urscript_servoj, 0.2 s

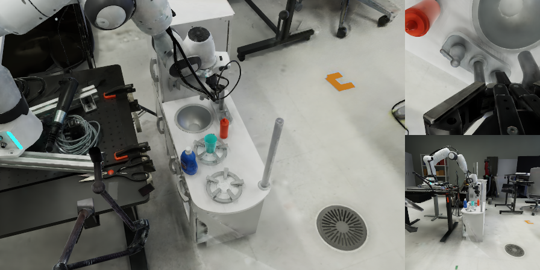R joints 7 65 9 -94 -3 172 -28, 650 205 136, 18 17 -97, -65 76 2, 0. Camera 358 -840 1202, 15 62 -77, 97 -23 1
servoj([0.1254, 1.1423, 0.1556, -1.6432, -0.0538, 2.9976, -0.4801])
rq_move(255)

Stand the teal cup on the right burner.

servoj([0.1408, 1.0997, 0.1351, -1.7016, -0.0519, 3.0257, -0.4587])
